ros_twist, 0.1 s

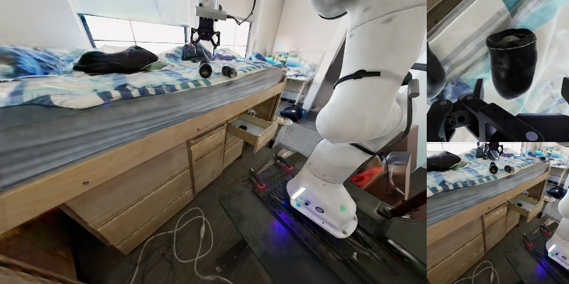R 694 63 59, 12 1 -99, 38 92 5, 88. Camera -48 488 111, 66 -46 -59, -54 -84 4

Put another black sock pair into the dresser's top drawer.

twist: {linear: {x: 0.016, y: 0.000, z: -0.102}, angular: {x: -0.02, y: 0.04, z: 0.17}}
gripper: {position: 0.088}
